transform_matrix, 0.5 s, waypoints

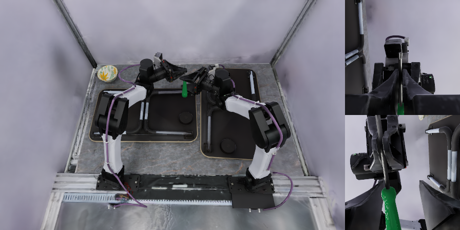R 437 2 222, 55 83 -13, -10 -9 -99, 50. L 496 0 237, 50 -87 -4, 4 -2 100, 5. Camera -134 17 944, 47 4 -88, 2 -100 -3
right matrix: 0.830 -0.102 0.548 0.437 -0.556 -0.087 0.826 0.002 -0.037 -0.991 -0.129 0.222; gripper: 0.050
left matrix: 0.866 0.044 0.498 0.496 0.499 -0.021 -0.866 0.000 -0.028 0.999 -0.041 0.237; gripper: 0.005

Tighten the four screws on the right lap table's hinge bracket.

right matrix: 0.865 -0.040 0.500 0.437 -0.501 -0.006 0.865 0.006 -0.031 -0.999 -0.025 0.248
left matrix: 0.866 0.044 0.498 0.495 0.499 -0.022 -0.866 0.000 -0.027 0.999 -0.041 0.237; gripper: 0.000
